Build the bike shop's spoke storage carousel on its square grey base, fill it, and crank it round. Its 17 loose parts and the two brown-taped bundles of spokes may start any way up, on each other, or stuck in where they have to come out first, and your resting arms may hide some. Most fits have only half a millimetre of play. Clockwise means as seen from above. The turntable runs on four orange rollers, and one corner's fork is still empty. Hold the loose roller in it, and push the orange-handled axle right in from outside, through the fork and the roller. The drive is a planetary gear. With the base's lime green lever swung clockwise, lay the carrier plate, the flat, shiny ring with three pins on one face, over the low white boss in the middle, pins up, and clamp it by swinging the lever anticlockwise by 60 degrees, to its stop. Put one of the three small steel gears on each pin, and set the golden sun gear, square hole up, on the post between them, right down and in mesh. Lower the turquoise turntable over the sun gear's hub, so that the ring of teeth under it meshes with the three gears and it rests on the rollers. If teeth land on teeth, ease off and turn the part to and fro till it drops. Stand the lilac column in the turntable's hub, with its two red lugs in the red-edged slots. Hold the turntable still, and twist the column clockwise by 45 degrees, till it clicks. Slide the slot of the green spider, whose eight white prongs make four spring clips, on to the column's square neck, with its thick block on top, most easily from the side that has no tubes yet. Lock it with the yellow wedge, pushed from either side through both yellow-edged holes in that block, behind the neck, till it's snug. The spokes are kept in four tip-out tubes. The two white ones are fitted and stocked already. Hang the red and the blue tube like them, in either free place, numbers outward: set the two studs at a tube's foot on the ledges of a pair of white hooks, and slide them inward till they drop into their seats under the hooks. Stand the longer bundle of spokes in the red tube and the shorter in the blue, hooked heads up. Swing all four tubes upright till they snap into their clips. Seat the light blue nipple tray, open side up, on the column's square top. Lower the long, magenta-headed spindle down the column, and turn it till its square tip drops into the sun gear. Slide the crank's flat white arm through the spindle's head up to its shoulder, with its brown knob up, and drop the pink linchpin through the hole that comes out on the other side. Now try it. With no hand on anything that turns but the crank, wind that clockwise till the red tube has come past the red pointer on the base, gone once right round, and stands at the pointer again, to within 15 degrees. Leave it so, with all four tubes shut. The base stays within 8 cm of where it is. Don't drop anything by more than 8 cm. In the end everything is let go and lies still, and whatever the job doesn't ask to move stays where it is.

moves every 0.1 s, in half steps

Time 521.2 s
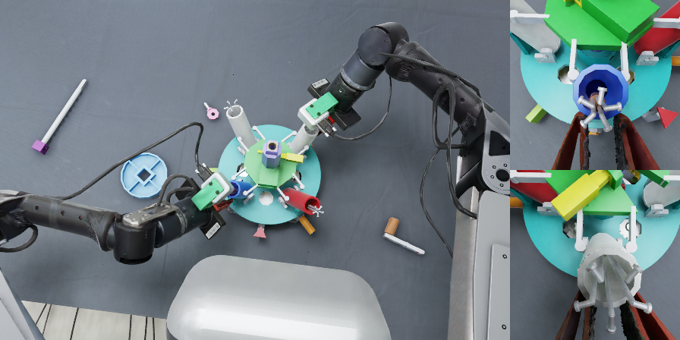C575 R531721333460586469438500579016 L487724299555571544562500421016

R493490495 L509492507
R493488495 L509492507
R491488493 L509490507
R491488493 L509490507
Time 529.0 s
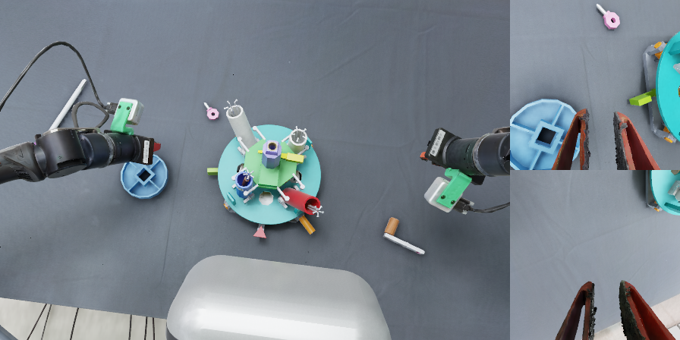C575 R578697311478594525412469535016 L450725326540585535591468474016

R497518490505488493500 L507510525490490503500
R493524491507486491500 L509510527488488501500
R489530489507484489500 L511510527486488502500
R486532488505484489500 L511510527486488502500
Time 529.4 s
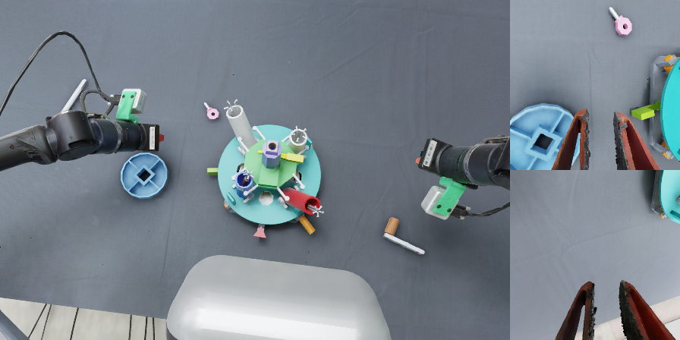C575 R577700310481594529407473526016 L451727331536588531593467485016

R489522491501488494500 L508504519492492501500
R487522492503488494500 L510504517492492503500
R481524494505484491500 L510506519490488503500
R476530489505482489500 L515506524488488501500
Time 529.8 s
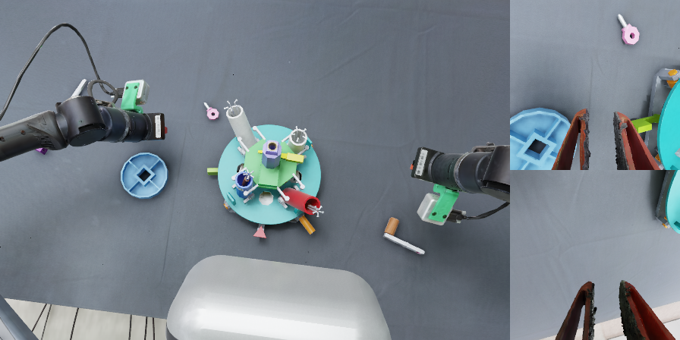C575 R576704308483594530404477518016 L452728335532591527595468495016

R474530489505482489500 L517504522488490501500
R481522492503486494500 L510502517492492503500
R479520492503486494500 L514502514492492503500
R477520493507484493500 L514502514488490501500
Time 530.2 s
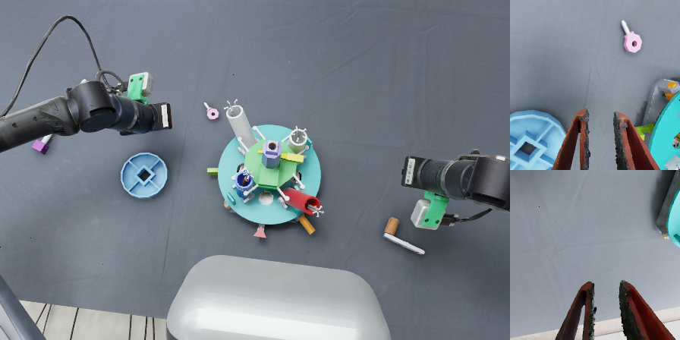C575 R573707307485593533402481509016 L454729338529593523595469504016

R472526487507480493500 L518502518486488502500
R472528487507482493500 L521500520488488503500
R481520490503488496500 L516500512492494503500
R478516489503488496500 L517498510492494501500
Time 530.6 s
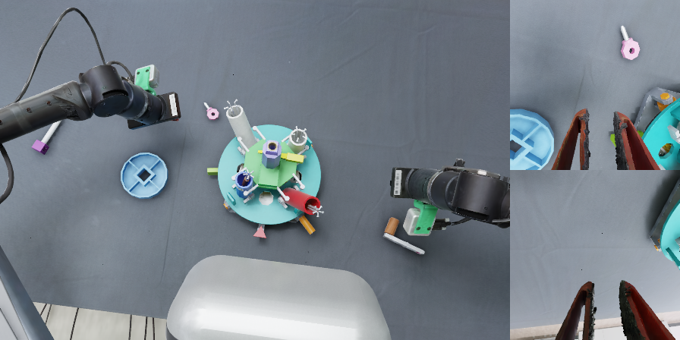C575 R569711306485592535401484499016 L457729341527595518595471513016

R477516491507484493500 L516498512490490501500
R468520488507482493500 L520496516488488503500
R468522486505482495500 L526496515486488504500
R476516489504486498500 L519498510492494501500
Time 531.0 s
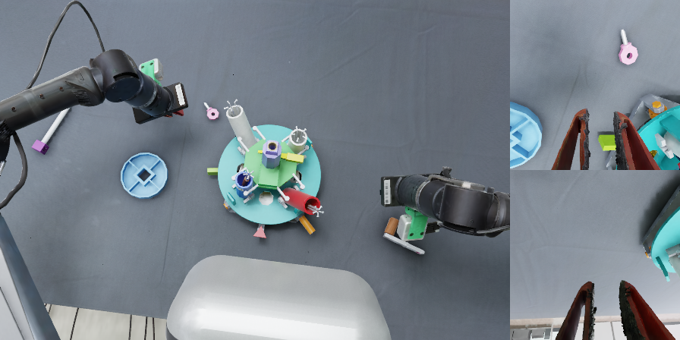C575 R565714304484591538401488488016 L460728344524596512594474523016

R478514489504488498500 L519498506494494501500
R472512489508486497500 L517496504490490503500
R466514486508482497500 L521494508488490503500
R466516484508482497500 L528492511490492501500
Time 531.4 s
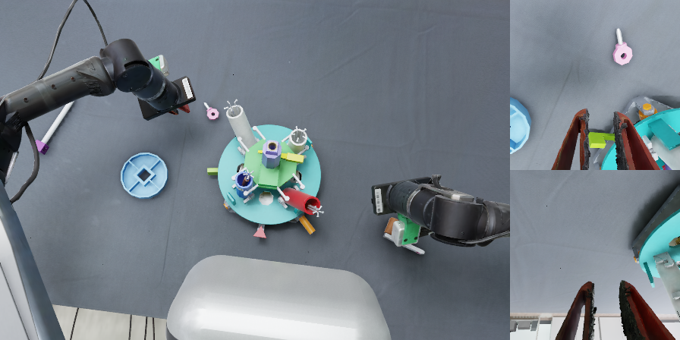C575 R562715303483590541402490480016 L463728345522597508592476530016

R470514486508484497500 L521494508492492501500
R470512484508484497500 L521492506490492503500
R468510484508484499500 L525490503488490503500
R466510482508484499500 L531490504488490503500
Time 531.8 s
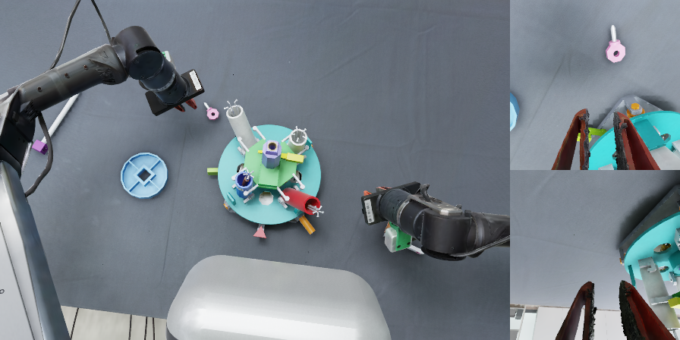C575 R557717301480587545405493471016 L467726346520598502590480539016

R466510482508484499500 L531490504488492503500
R468510482508486499500 L529490505488492503500
R468508482506486501500 L529488503490490503500
R465506480506486501500 L530486500490490503500
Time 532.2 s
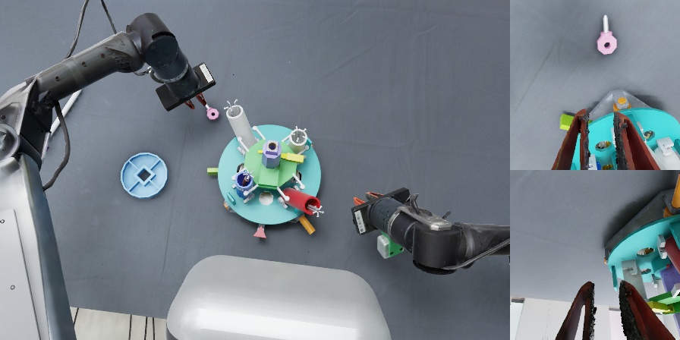C575 R551718298476584548408495461016 L473724347518598495587486548016

R465504480508486501500 L530486498488492503500
R463502480510484501500 L530486498488492503500
R465504480508486501500 L532486498490492503500
R476504485504490502500 L522490499494496501500
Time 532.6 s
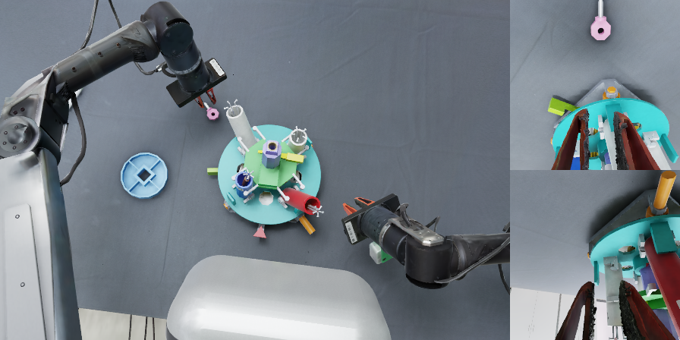C575 R546718295471581551411497454016 L478721346517598489584491554016

R476502485504490503500 L518492498494496501500
R474498485508490503500 L516492498492494503500
R471498479508490503500 L520492498492494503500
R469498480506490503500 L524490495494496503500
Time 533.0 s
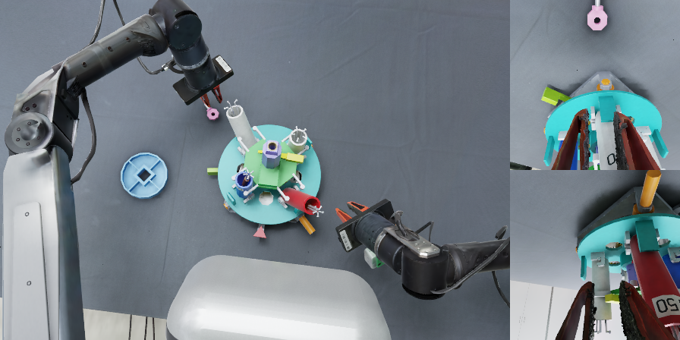C575 R542717292467578553414498449016 L481720346516598485582495558016

R472498483504490503500 L520492496494496503500
R476498487506490503500 L516494496494496501500
R478498487506492503500 L514494498494496501500
R480500484504492502500 L512496497494496503500
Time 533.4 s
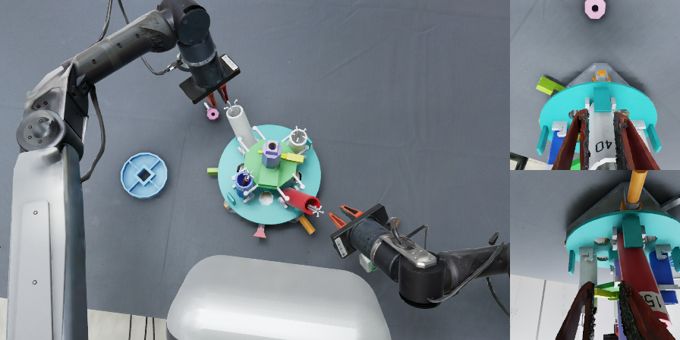C575 R539716290463575554417499445016 L484719345516597482580498561016

R485500490502494502500 L510496499
R485500494 L506498497
R483498494504496502500 L502500498
R481498492504494503500 L500500498
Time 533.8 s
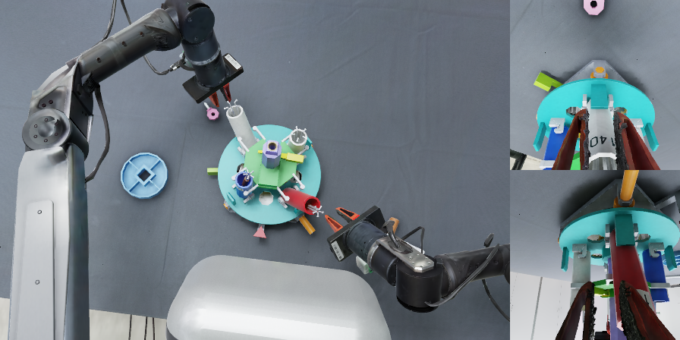C575 R537716289461574555418500443016 L485718345516597481579499561016

R483500490502494504500 L502500498
R485500492
R485498492502496502500
R485498494504496502500
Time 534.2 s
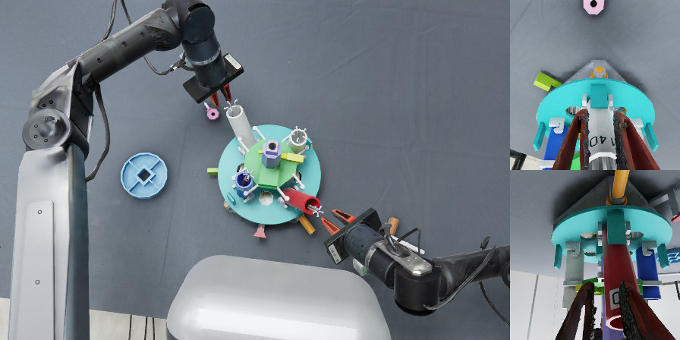C575 R535716288459573555419499441016 L485718345516597481579499561016

R487500494504496502500 L502500498498500500500
R487500492
R487500492502496502500 L504500500
R485498494502494502500
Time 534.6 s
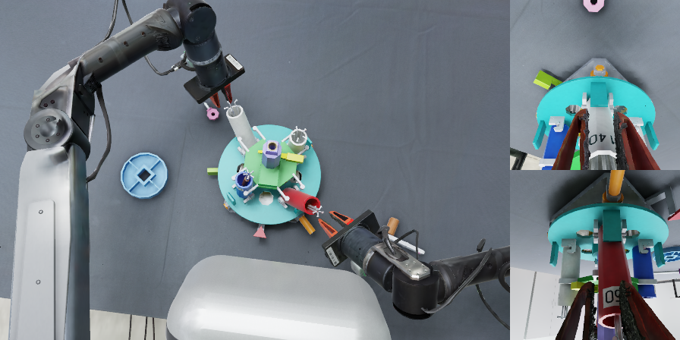C575 R534716288458572556420500440016 L486718345515597480579500561016

R487500494
R488502497 L502504500
R488504499 L502506500
R490506501 L502510498
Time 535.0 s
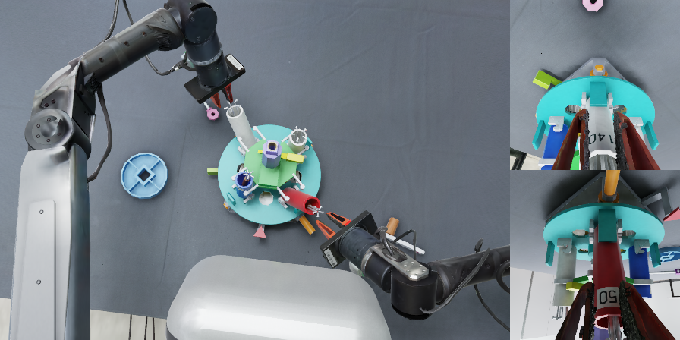C575 R533716287457572555421500439016 L486718345515597480579500561016

R492504503 L502508500
R492502501 L500504498
R494500501 L500504498
R494500499 L500504500
R494500499 L498504500
R494500499
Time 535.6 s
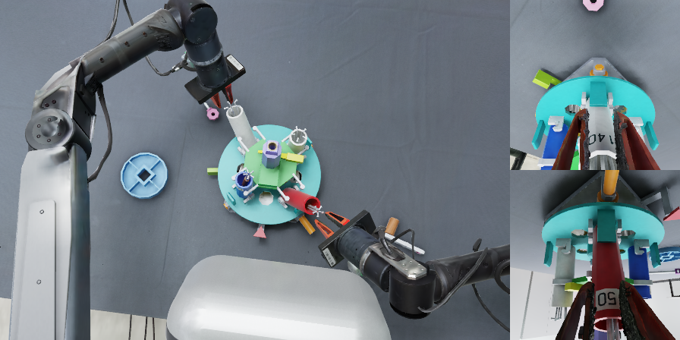C575 R532716287457571555421500439016 L486718345515597480579500561016

R496500500
hold
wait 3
R491498507 L507500493
R482496514502502500500 L514500486
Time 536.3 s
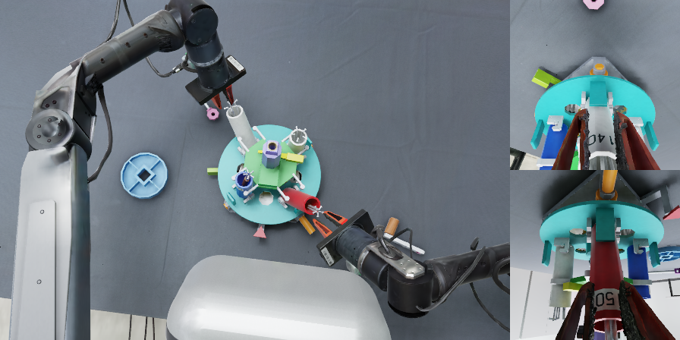C575 R531716288457571555421500439016 L487719344516597480579500562016

R476494515 L516500482
R478488515 L514494482
R482484518 L512490482
R488486518 L508488485
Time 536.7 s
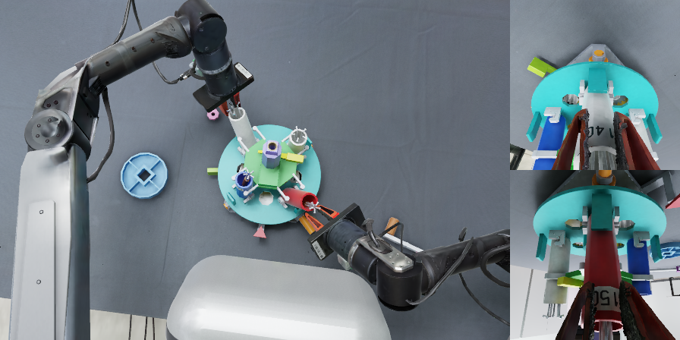C575 R528715291457571556421500439016 L490718340516597479579500561016

R488486516 L508488487
R490488513 L507488489
R490488515 L507488489
R490488515 L508488487
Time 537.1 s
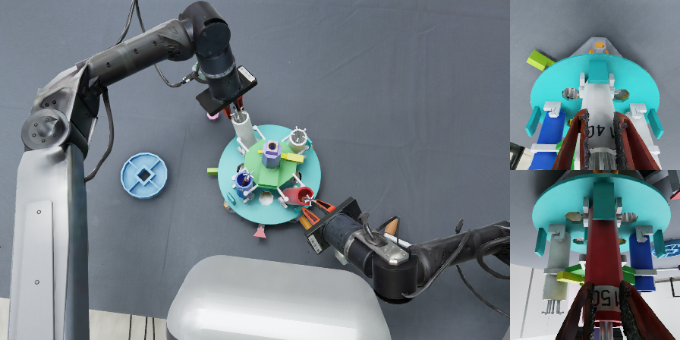C575 R526714293458571556421500439016 L491717338515597480579500562016

R493490511 L505490491
R491492509 L503492494
R491492507 L503492494
R491492507 L505492491
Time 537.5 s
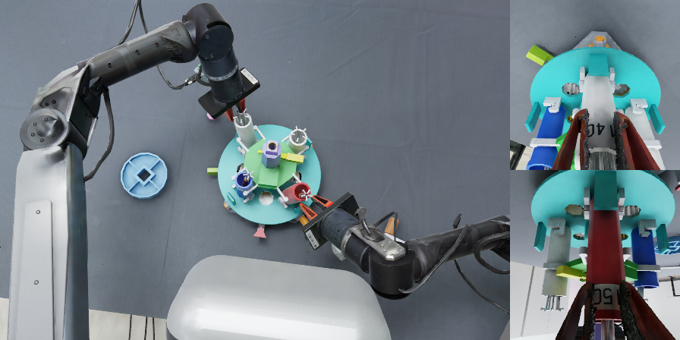C575 R525713295458571556421501439016 L493717337515597480579500561016

R491492507 L505492491
R493492509 L505492493
R493494507 L503492494
R495494507 L503492494
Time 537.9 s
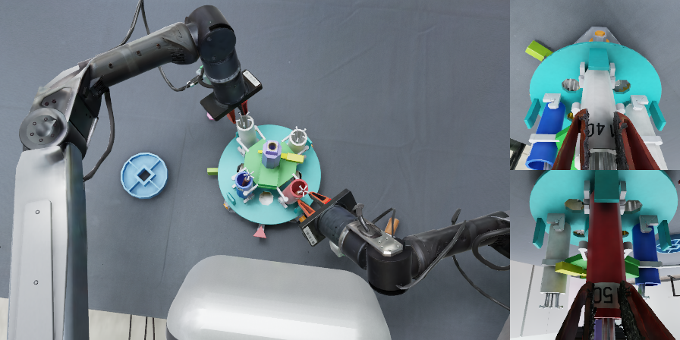C575 R524712296458571556421501439016 L494716336515597480579500561016

R493494505 L503492494
R493494505 L503492494
R493494507 L503492494
R493494507 L503492494
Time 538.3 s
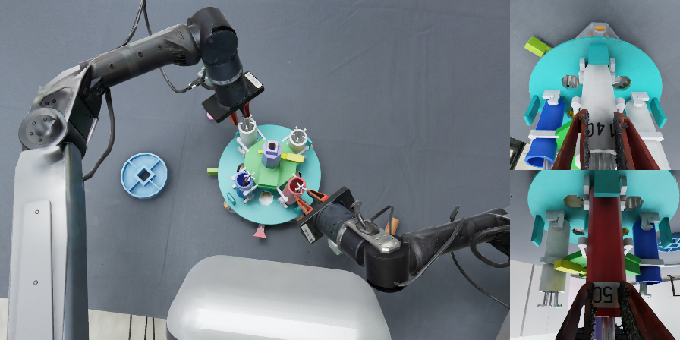C575 R523712297458571556421501439016 L495715334515597480579500561016

R493494507 L503494494
R493494507 L503494496
R493496507 L503494496
R495496505 L503492496
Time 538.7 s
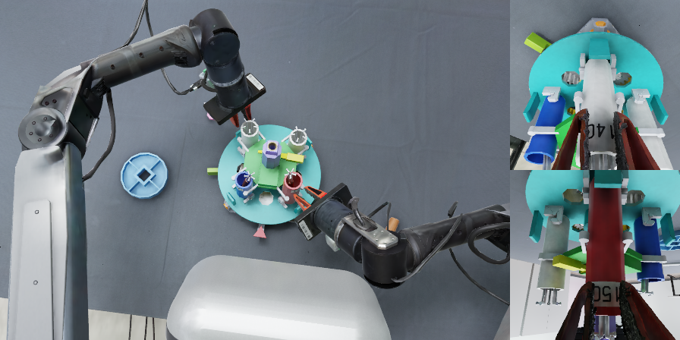C575 R522711299457571556421501439016 L495715333515597480579501561016

R494496503 L502494496
L500494498
L500496500
L500496500
L500496500
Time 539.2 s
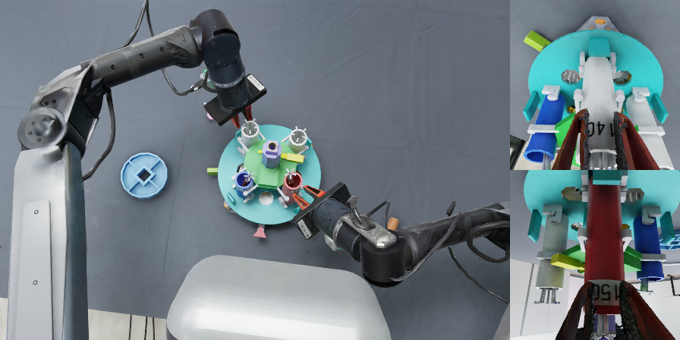C575 R522711299457571556421501439016 L496715333515597480579500561016

L500496500
L500496500
hold
hold
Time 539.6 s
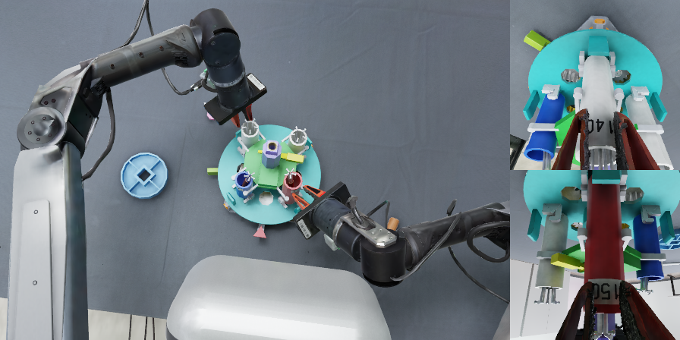C575 R522711299457571556421501439016 L496714333515597480579500561016

hold
hold
R507496495500500502526 L493494509498500500540
R513490488498502502526 L486490518498500500540
R520488483498502502514 L481488526500500500528
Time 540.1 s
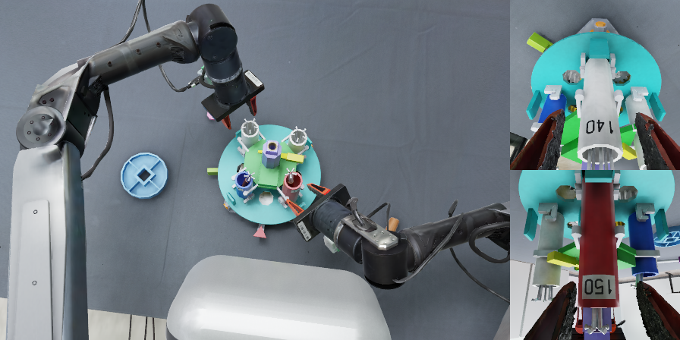C575 R521710298456571555421499439040 L495714334516597479579500561048

R521492489 L486490520502500500509
R526488495496508502500 L493496509
R526482497495510507500 L497500504
R528476499495510507500 L497502504
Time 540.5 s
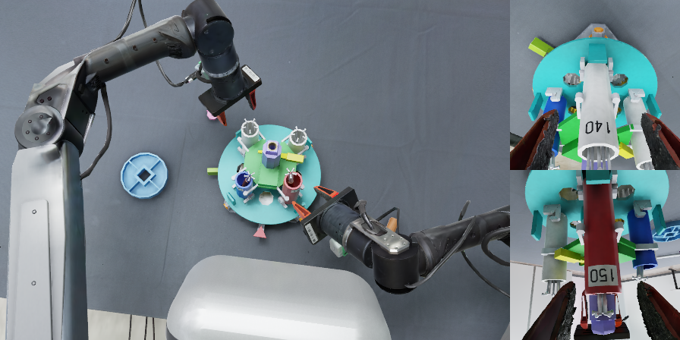C575 R524707296455570555419494442041 L494712336516597480579500561057

R532478500495512507500 L496502502
R530476500495512507500 L498502502
R529476503495512509500 L498502502
R529476505495512509500 L498502502
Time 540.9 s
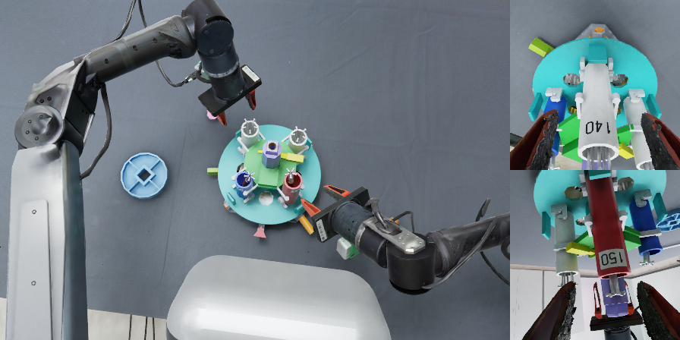C575 R528702296455570555416486448041 L494712336516597480579500561057

R531476504493514509500
R531476504493514509500
R531474504495514509500
R531474504495514509500
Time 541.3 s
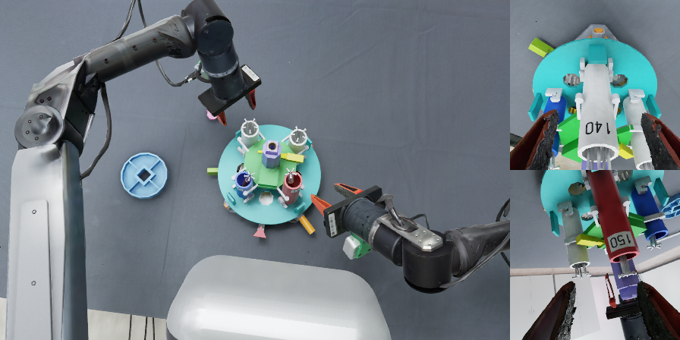C575 R532698296454570555413477457041 L493712336516597480579500561057

R531476502493514509500
R531476504493514509500
R531474504495514509500
R529474505495514509500
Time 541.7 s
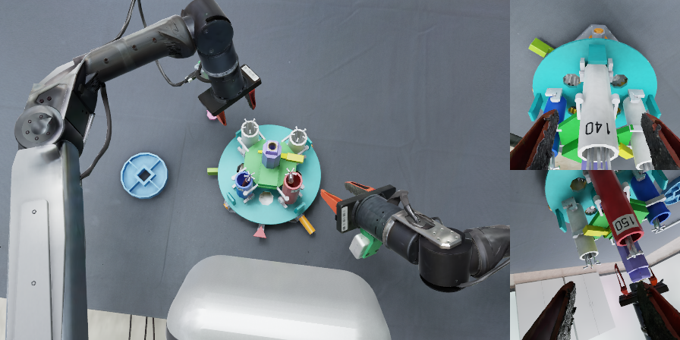C575 R536693297454569555411469466041 L493712336516597480579500561057

R529474503493512509500
R529474503493512509500
R531474506495514509500
R531476506495516509500
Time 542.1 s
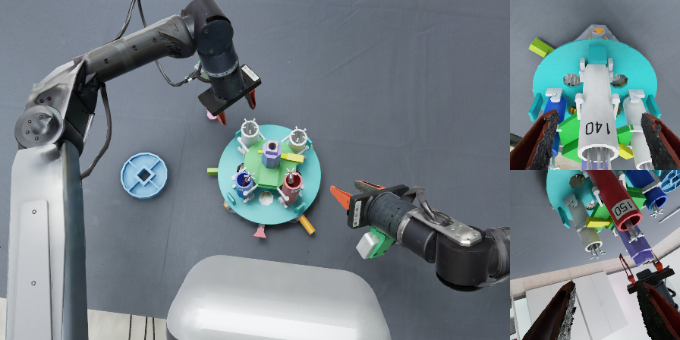C575 R539689297453569555412462472041 L493712336516597480579500561057

R531476504493516509500
R529476505493514509500
R529474507495514511500
R531474506495514511500
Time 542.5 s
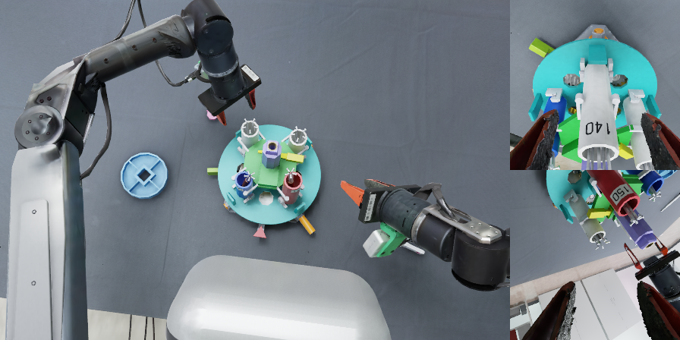C575 R543684297452568555413453483041 L493712336516597480579500561057

R533474506493514509500
R531474506493516509500
R529474509495516511500
R529476505495514511500
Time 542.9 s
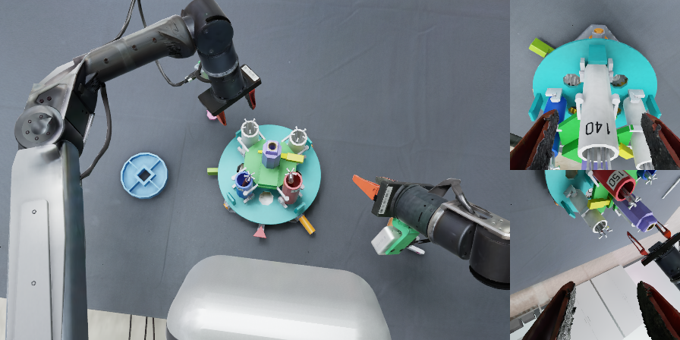C575 R546680298452568556415448491041 L493712336516597480579500561057

R529478505493514509500
R527478505493514509500
R523482505497510506500
R521484504497510506500
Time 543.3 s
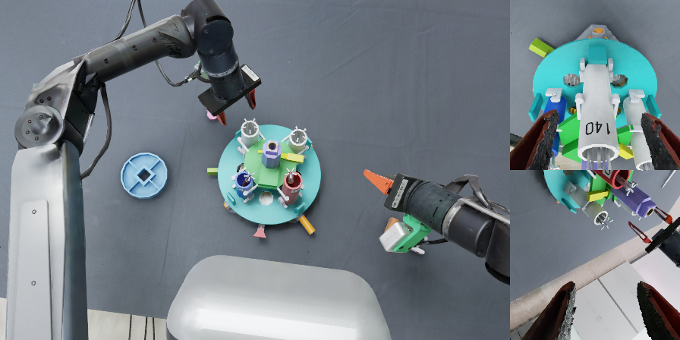C575 R550676298452567556419442500041 L493712336516597480579500561057

R521486504497510506500
R519486504497510504500
R520488502497508504500
R516488502497508504500
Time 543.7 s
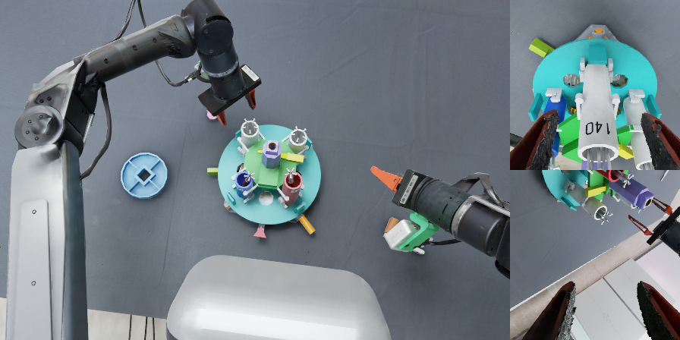C575 R552673298452567557421439506041 L493712336516597480579500561057

R519490504497508504500
R514492502498506504500
R514492502498506504500
R514494500498506502500
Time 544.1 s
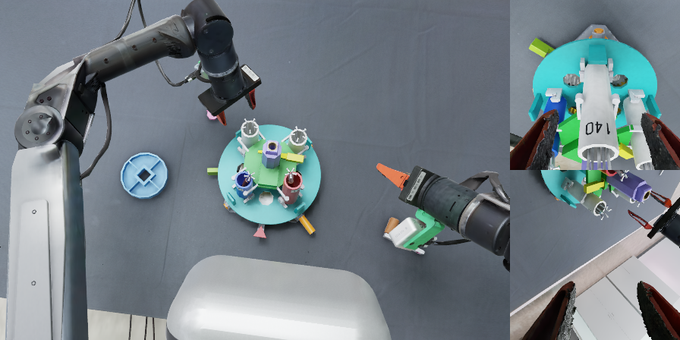C575 R554672299452567557423437509041 L493712336516597480579500561057

R512496501
R512496501498504502500
R512496501496506502500
R512494503496506502500
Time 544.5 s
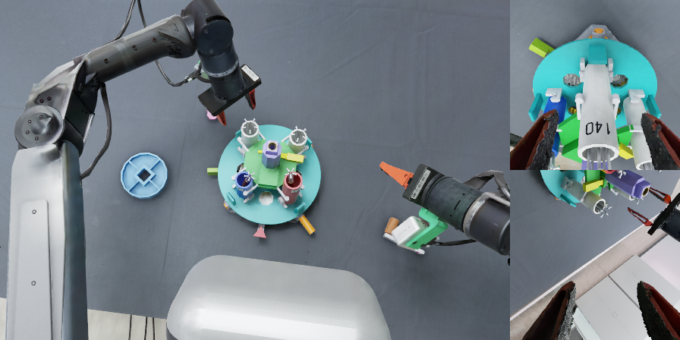C575 R554670299452567557424436511041 L493712336516597480579500561057

R512494501498506502500
R512494501
R514496500498504502500
R512496501496504502500
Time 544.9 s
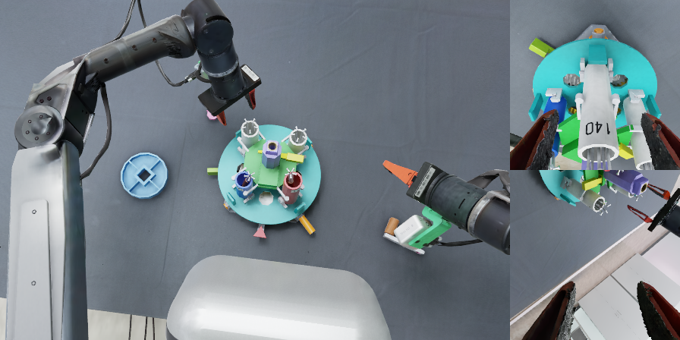C575 R556669299452567557425435514041 L493712336516597480579500561057

R514494502498506504500
R512494501498506504500
R512496501
R508498501
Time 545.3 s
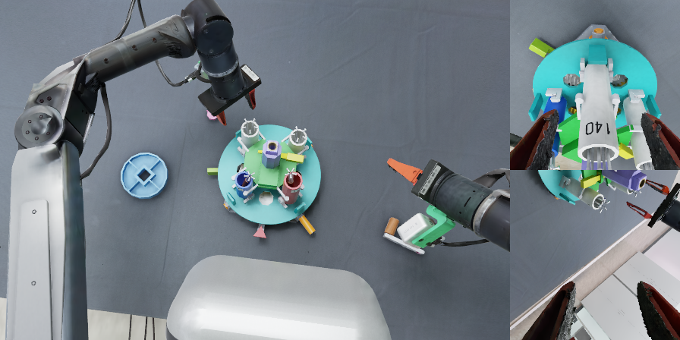C575 R557668299452566557427434516041 L493712336516597480579500561057

R506500501
R506502499
R506502499
R506502499
R504502500
hold
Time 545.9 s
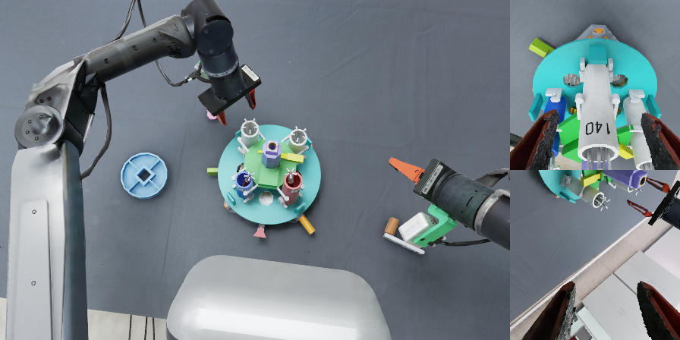C575 R557668299452566558427433516041 L493712336516597480579500561057

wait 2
L494504501
L482514502504508500500
L462528505510516497500
L440546503514524496500
L423560499516532496500
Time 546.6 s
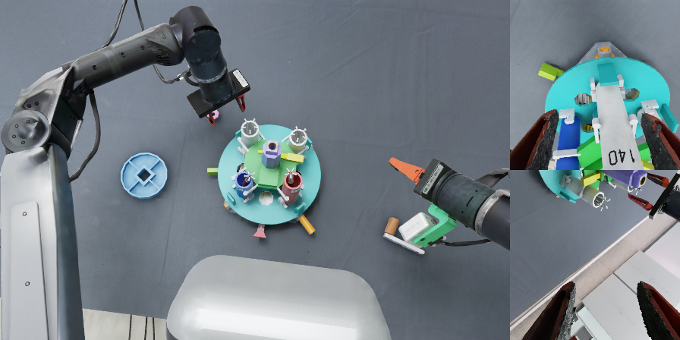C575 R557668299452566558427433517041 L486718337515598485588494548057

L411568495518538496500
L400572488520542496500
L393574481524548497500
L388572471524550497500
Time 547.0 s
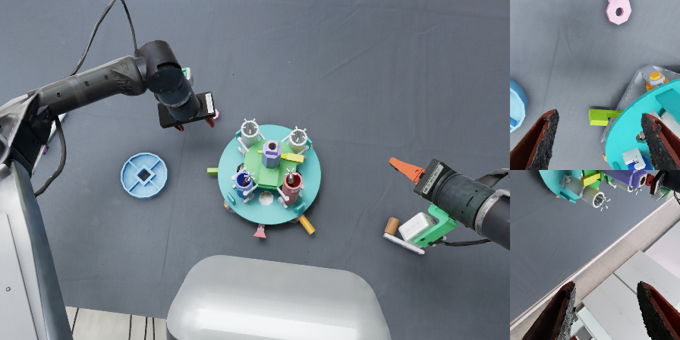C575 R557668299452566558427433517041 L471729336514599495597487519057

L390568461524554497500
L391560453524554499500
L398550444524552501500
L408540441523552503500
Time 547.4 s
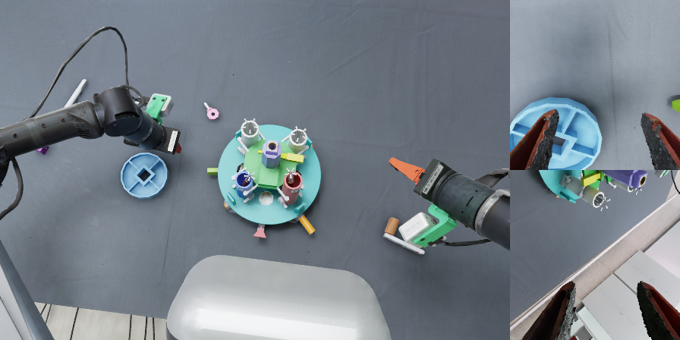C575 R557668299452566558427433517041 L450742328515599509595488470057

L420532437521550504500
L432522440521546504500
L445514442517540504500
L456508451512532503500
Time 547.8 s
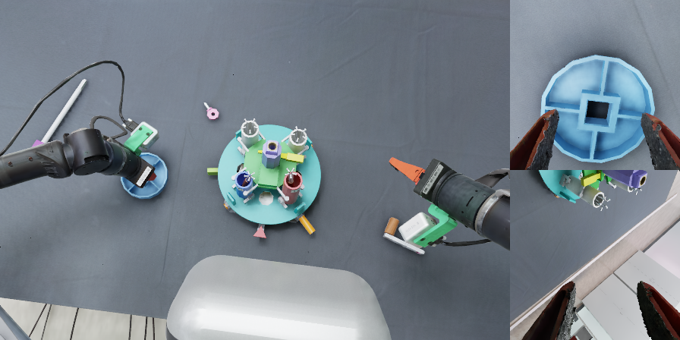C575 R557668299452566558427433517041 L438745318516597517580497440057

L469504463510524501500
L481502476506514501500
L492500485
L501498494
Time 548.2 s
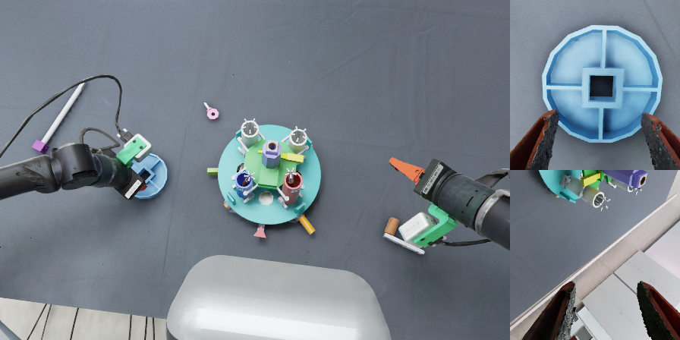C575 R557668299452566558427433517041 L435746314516597519575500433057

L503500496
L502500496
L502500496
L502500496
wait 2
